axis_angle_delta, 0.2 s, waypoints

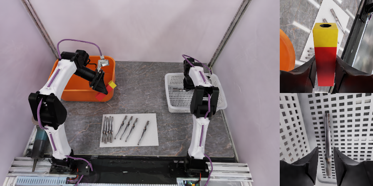R 498 -362 43, 12 -42 -90, -98 8 -17, 29. L 346 139 216, -8 -80 -60, -73 -37 58, 32. Camera -119 -44 913, 55 0 -84, 2 -100 1

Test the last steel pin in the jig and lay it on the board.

right position: -0.1 0.3 -2.0; rotation: 0.19 0.95 0.24 2.1; gripper: 3.0
left rotation: 0.52 -0.49 0.70 0.1; gripper: 0.0
